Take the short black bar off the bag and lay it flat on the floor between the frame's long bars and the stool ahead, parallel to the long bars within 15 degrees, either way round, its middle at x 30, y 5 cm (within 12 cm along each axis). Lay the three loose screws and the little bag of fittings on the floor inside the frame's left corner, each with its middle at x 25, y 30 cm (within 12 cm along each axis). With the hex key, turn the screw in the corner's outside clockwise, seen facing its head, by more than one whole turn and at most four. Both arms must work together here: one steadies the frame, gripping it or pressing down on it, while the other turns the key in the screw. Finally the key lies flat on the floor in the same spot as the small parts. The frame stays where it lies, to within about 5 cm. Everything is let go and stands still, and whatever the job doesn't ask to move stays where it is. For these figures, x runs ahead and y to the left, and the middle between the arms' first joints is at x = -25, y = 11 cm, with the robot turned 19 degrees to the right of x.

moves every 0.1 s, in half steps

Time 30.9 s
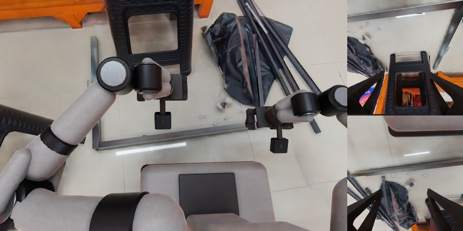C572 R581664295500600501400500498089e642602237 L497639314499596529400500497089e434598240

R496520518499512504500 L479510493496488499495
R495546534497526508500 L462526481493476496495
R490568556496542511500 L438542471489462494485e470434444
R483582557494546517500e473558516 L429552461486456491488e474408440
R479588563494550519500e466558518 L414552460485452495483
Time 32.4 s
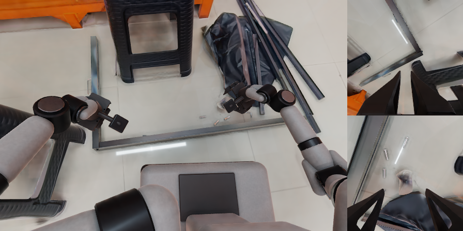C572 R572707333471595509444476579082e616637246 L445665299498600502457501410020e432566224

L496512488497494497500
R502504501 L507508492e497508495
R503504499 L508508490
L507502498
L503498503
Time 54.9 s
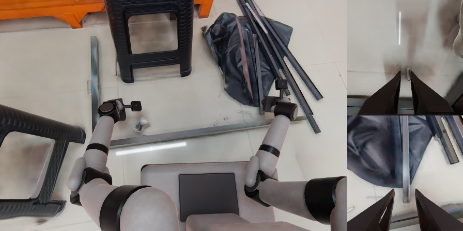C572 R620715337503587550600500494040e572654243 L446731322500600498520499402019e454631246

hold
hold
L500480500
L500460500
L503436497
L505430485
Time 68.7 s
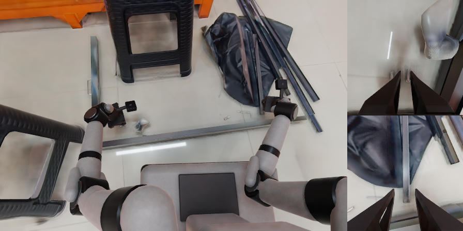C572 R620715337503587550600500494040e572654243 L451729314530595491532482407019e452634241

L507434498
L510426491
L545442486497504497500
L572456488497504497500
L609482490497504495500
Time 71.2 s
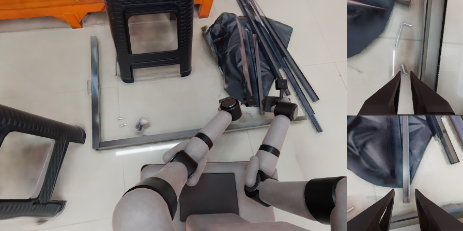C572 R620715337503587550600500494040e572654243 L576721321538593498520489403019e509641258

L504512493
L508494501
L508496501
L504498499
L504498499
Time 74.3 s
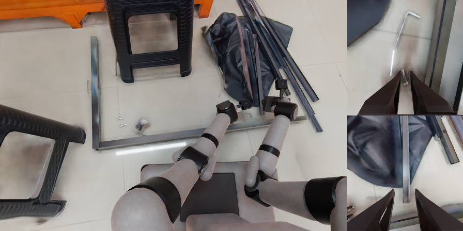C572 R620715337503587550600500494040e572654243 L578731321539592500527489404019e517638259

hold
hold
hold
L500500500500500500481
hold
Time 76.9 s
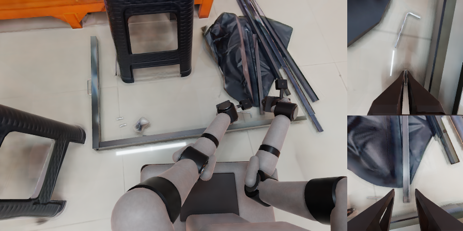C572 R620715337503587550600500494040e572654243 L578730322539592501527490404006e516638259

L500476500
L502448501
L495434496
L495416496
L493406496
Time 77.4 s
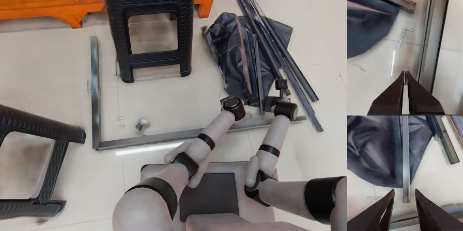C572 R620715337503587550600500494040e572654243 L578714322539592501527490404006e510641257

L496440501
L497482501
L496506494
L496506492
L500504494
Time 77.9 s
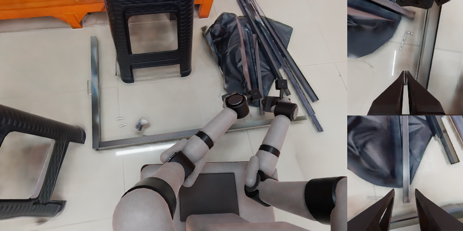C572 R620715337503587550600500494040e572654243 L578708323539592503527491404006e507641257

L502502494
L501502496
L501502496
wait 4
L468500495
L435498493502498501495
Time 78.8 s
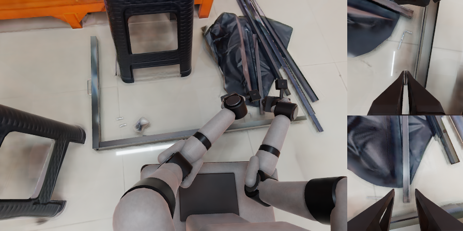C572 R620715337503587550600500494040e572654243 L575707322540592502527490404006e503642256

L394504489
L377508482
L363510481
L360508484499496504495
L356504489
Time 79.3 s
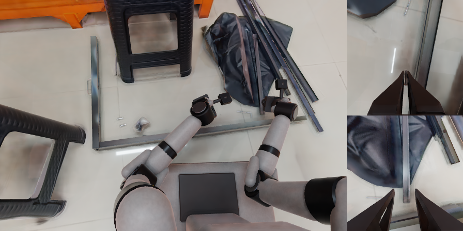C572 R620715337503587550600500494040e572654243 L544708318539592503529490405006e479645247

L363504486
L362504483502498501495
L363504481
L363504479
L366504478
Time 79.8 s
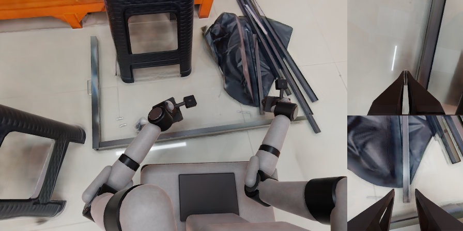C572 R620715337503587550600500494040e572654243 L510708315539592504531491405006e458641234

L367502481499498502495
L368502479
L370502479
L370500479
L372504480499500502495
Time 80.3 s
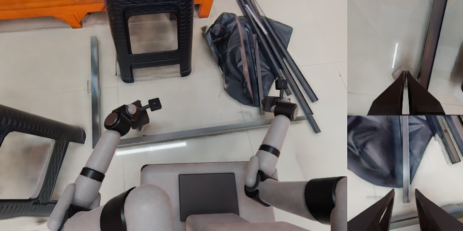C572 R620715337503587550600500494040e572654243 L477707311539592505532491406006e445634224

L370508477
L397524480499498502495
L418538485
L456562494
L482576498
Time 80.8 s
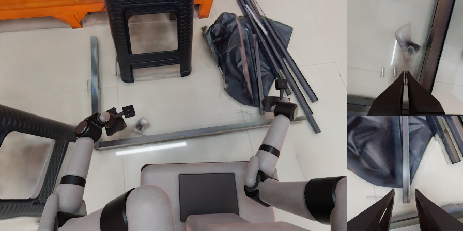C572 R620715337503587550600500494040e572654243 L455718306538592503534489407006e442632222

L500570506
L502554518
L500534519
L501520515
L500506513504502501515
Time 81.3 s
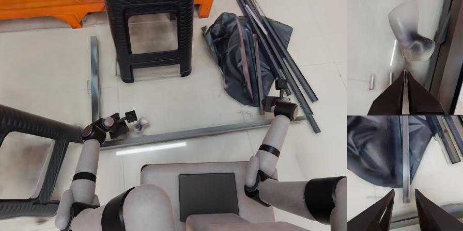C572 R620715337503587550600500494040e572654243 L455730305539592503534488407007e448638226

L499498515503502503515
L500494513503502503512
L499496510
L497496508
L497496508
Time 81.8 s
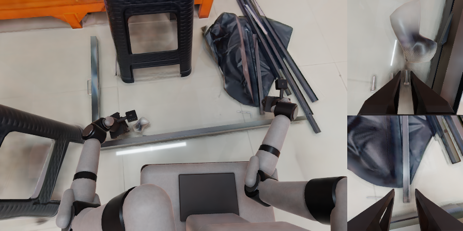C572 R620715337503587550600500494040e572654243 L455730306539592503534489406019e448637226

L496496507
L498480506
L499462504
L499436497500502500500
L496424488497502501500
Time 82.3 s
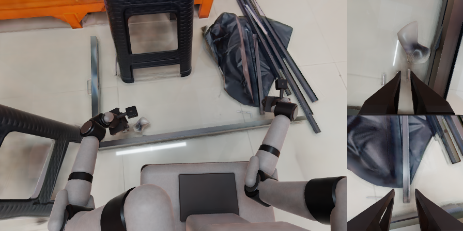C572 R620715337503587550600500494040e572654243 L456720309538592505532492406019e444634224

L493418483499514508500
L494420479500524513500
L495428471502536518500
L496432469503544522500
L498436468502548524500
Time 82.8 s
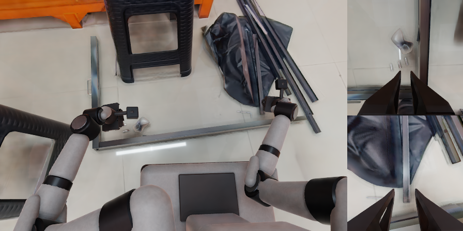C572 R620715337503587550600500494040e572654243 L455699305524597501505500400019e434619219

L496434469504548527500
L496434469504550527500
L498438468502550524500e489472469
L499454466499542521500e505534449
L503474454496534518500e511552442
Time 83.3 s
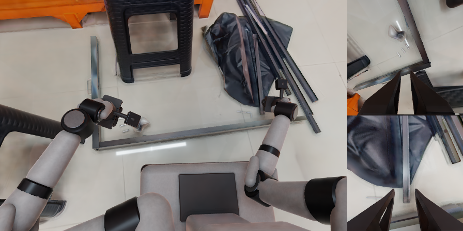C572 R620715337503587550600500494040e572654243 L453679303501600503465503406019e429608215

L510506457494518506500
L506506483
L499502497
hold
L499502497
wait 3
R501514509
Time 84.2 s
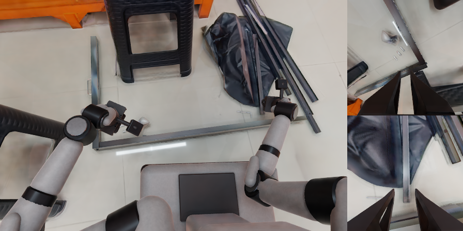C572 R620715338503586550600500494040e572654244 L455680299500600501460501408019e430611212

R505528516
R506544519500498500500
R507548517
R506546513
R511538506
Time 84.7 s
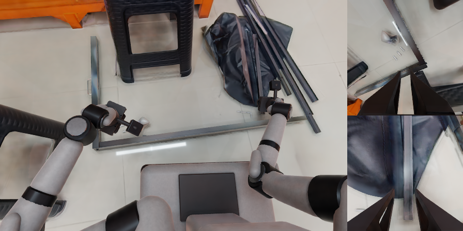C572 R619725341501586550600501495040e574651249 L455680299500600501460501408019e430611212

R512526502
R508518501
R508506501501500498460
R508500501501500498460
R508498501501500498476
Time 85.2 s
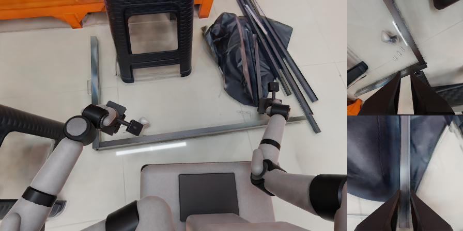C572 R620730342502586550600501495020e576650251 L455680299500600501460501408019e430611212

R506498500501500498481
R506498500501500498481
R506500500500500500481
R504500499
hold
R502490501
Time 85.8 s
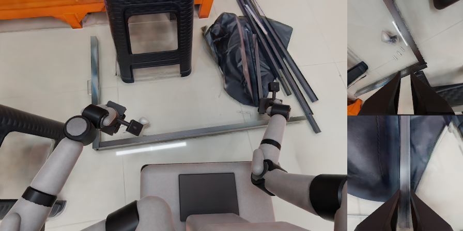C572 R620730342502586550600500495020e576650251 L455680299500600501460501408019e430611212

R501482498
R498464499
R497450503
R494438506
R489434507
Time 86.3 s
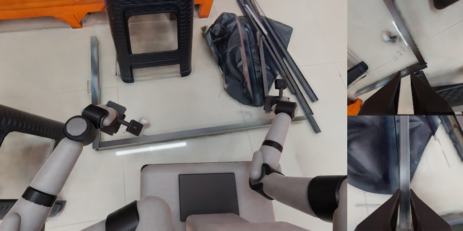C572 R623721340503587550600499494020e575652248 L455680299500600501460501408019e430611212

R488444504
R491454503
R491474501
R493490502
R494500500
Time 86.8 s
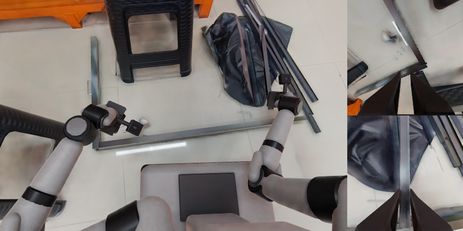C572 R622711341503586550600500494020e574653247 L455680299500600501460501408019e430611212

R493500502
R493498502
R493498502
R495498503
R497498503
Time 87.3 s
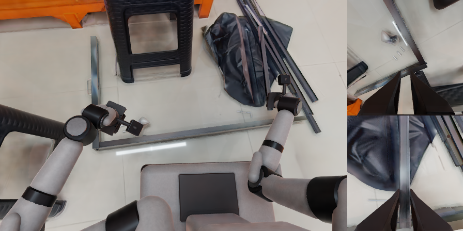C572 R621712341502587550600501495020e574653247 L455680299500600501460501408019e430611212

R497498501
R497498501
R499498502
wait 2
R504500482500490500490
R508498465500478500490
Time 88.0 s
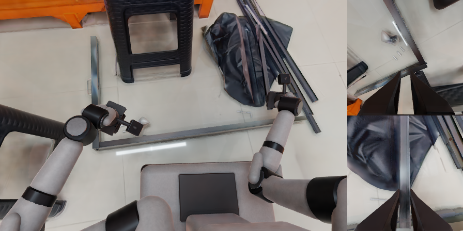C572 R620710341498586551600502500020e576654244 L455680299500600501460501408019e430611212

R520496446501470498490
R526506431497464495490
R523504425497458495490
R519502426499456497490
R517498430500456500490
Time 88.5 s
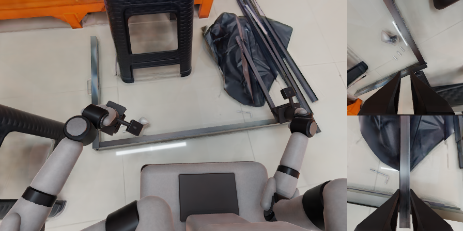C572 R625709325483586548594500534020e587659226 L455680299500600501460501408019e430611212

R515500431498454499490
R503506434498454499490
R495514433496454501490
R495514439496454501490
R495510446496454501490
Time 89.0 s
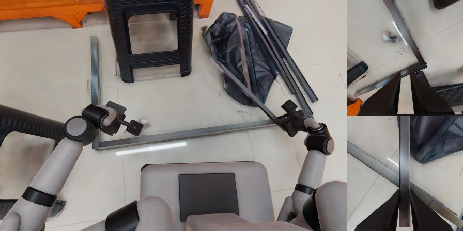C572 R623709311465586537572500569020e597658213 L455680299500600501460501408019e430611212

R492504461498458499490e558478467
R478500478501456498490e563474477
R457500496501454496490
R435502510500454500490
R417500527499456502490
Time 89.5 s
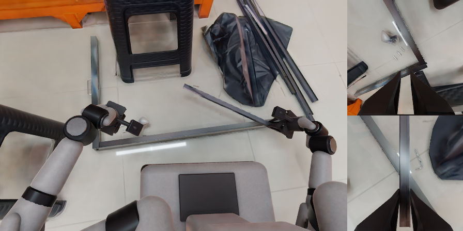C572 R614710308455586522543500590020e608654210 L455680299500600501460501408019e430611212

R413496540500458500490e547474550
R409494550503460499490e545470560
R418494555505466497490
R419498559505474497490
R410500560503478499490
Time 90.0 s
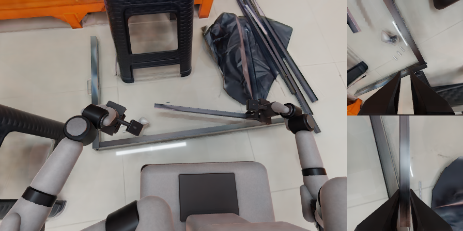C572 R588711318451587503509501600020e613649226 L455680299500600501460501408019e430611212

R402500564504484501490e483484581
R400498570506486502490e476482583
R414502568504490501490
R417506565504492501490
R425518553503492503490
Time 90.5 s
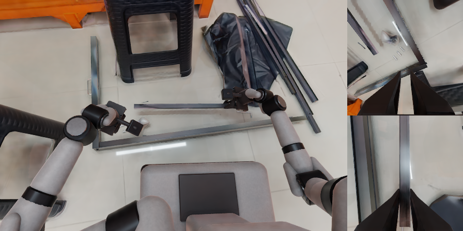C572 R568714331451587498498501600020e606646244 L455680299500600501460501408019e430611212

R433528543503492503490
R459538528
R473542518
R484540511
R489536507
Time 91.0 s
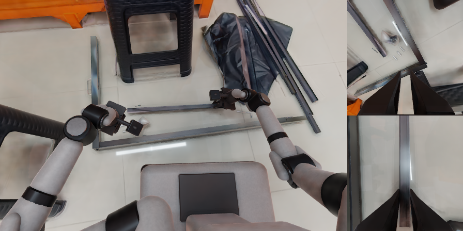C572 R558727335451587495493502600020e595643256 L455680299500600501460501408019e430611212

R496520511
R496508513
R494500511
R494494513
R497496509503500503519
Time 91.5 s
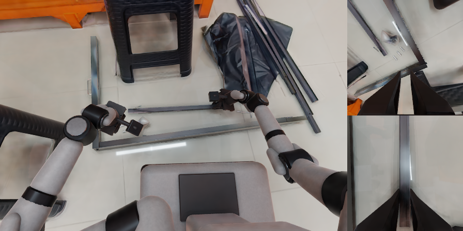C572 R558730335451587496493501600020e592641259 L455680299500600501460501408019e430611212

R497494509503500503520
R497496508503502503517
R499500504
hold
hold
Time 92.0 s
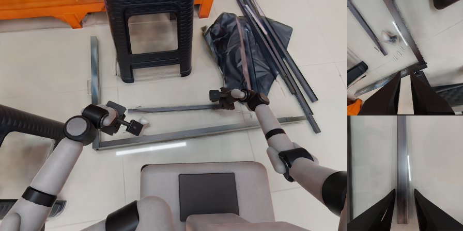C572 R558729337450587497494499600037e593641259 L455680299500600501460501408019e430611212

hold
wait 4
R500480500
R498460499
R518446491499500491500
R538446481497502484500
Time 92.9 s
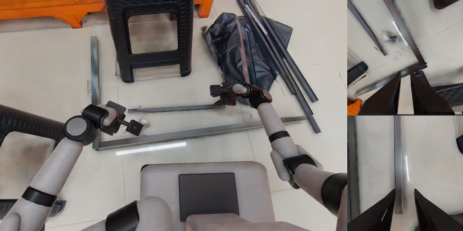C572 R558718339451587501495497600037e597643254 L455680299500600501460501408019e430611212

R570462469494506473495
R593478462494510462495
R618496457496512450490
R627504456495512446493
R606520460494510456493
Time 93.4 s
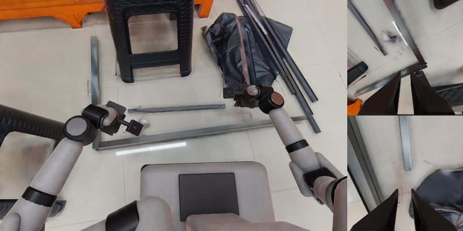C572 R583713333485599503505498600025e610642245 L455680299500600501460501408019e430611212

R585532467495508465500e530482493
R548544476497504478500e510490501
R528548486498502489500
R513528494
R497508497
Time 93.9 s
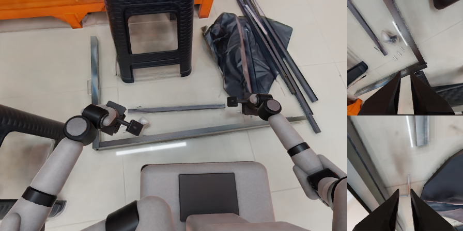C572 R593723327500600499509501600022e612641244 L455680299500600501460501408019e430611212

R493498502
R497498501
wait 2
R499502504
R501506504
R498508506
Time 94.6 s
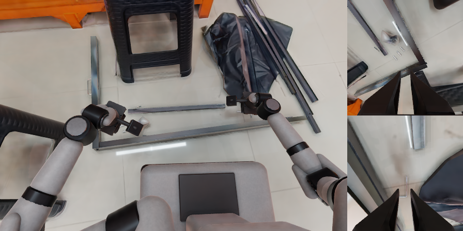C572 R592722329499600501508500600022e612641245 L455680299500600501460501408019e430611212

R501512503
R501512503
R501512503500498500500
R501512503
R501512503
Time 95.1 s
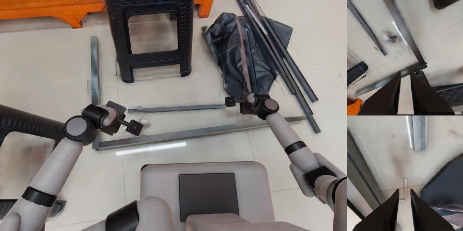C572 R592725329499600500506500600022e610642246 L455680299500600501460501408019e430611212

R501510504
R501510504
R503506503
R504506501
R506508502
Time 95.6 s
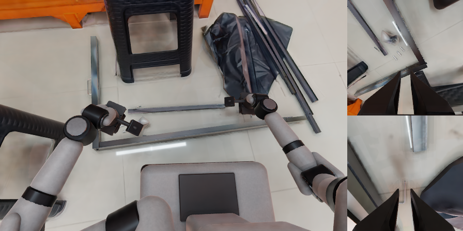C572 R592727330499600500506500600022e609642247 L455680299500600501460501408019e430611212

R504512501
R504512499
R502510501
R504510501
R502512501
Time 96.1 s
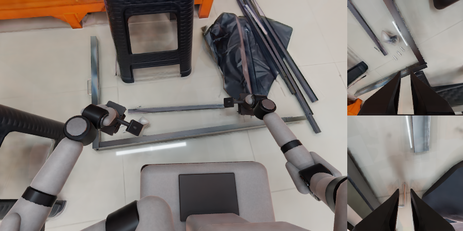C572 R592729330499600500506500600022e607642248 L455680299500600501460501408019e430611212

R504510499
R503506499
R504506499
R503506499
R503506499
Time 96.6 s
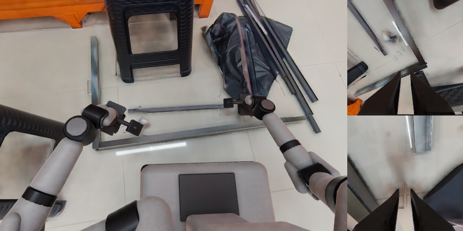C572 R592731330499600500506500600022e607642248 L455680299500600501460501408019e430611212

R504504501
R504506499
R504504501
R504506501
R502506501
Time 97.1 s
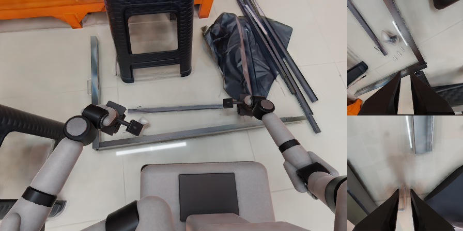C572 R592732330499600500506500600022e606642248 L455680299500600501460501408019e430611212

R504504499
R500500500
hold
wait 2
R503500499500500500479
R503502499500500500479
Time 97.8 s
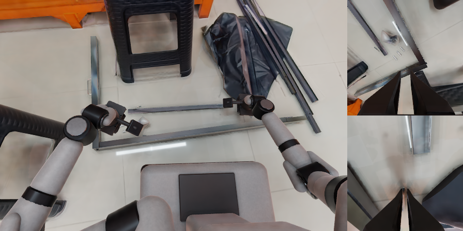C572 R591732331499600501506499600005e606642249 L455680299500600501460501408019e430611212

R503502497500500500492
hold
hold
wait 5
R499488502
R499476502
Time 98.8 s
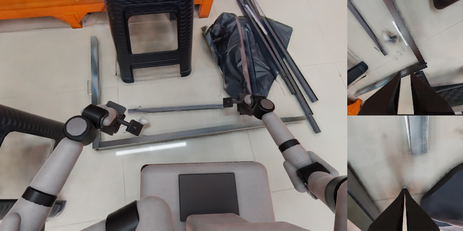C572 R591731331499600502506498600002e606642249 L455680299500600501460501408019e430611212

R501448498
R504430493
R504422493
R503422491
R501456490
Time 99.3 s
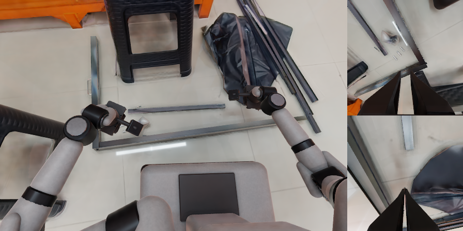C572 R592711333499600504506497600002e614639245 L455680299500600501460501408019e430611212

R501490490
R499506489
R499508489
R498506489
R498506489
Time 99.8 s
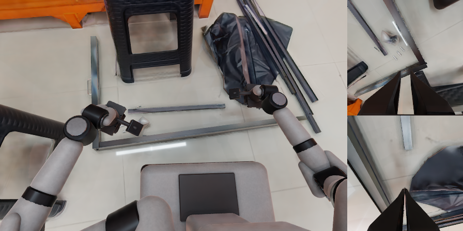C572 R592710333499600503506497600002e615638245 L455680299500600501460501408019e430611212

R499504491
R501502496
hold
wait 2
R470486496491508508499 L526498505512508496500
R441470493482514517499 L549494512523514489500
